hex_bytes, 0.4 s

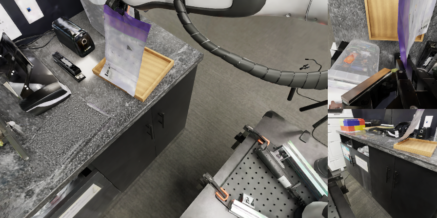R -123 424 573, -26 92 29, -56 10 -82, 7. Camera 715, 0 87 49, 100 0 0

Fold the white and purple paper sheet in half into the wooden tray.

8B161599B800800800FFF
